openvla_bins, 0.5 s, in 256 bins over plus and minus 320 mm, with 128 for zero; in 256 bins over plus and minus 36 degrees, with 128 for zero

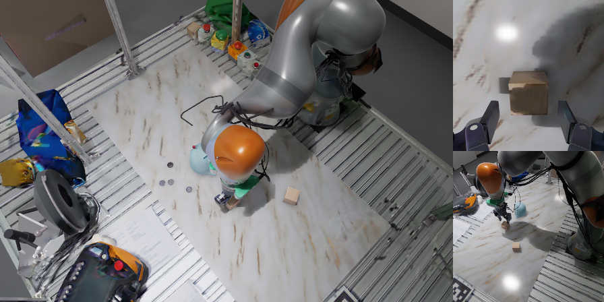R 18 163 1095, -2 45 89, 74 -59 32, 67. Camera 1121, 2 -45 -89

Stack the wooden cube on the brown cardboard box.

129 129 130 128 129 131 198
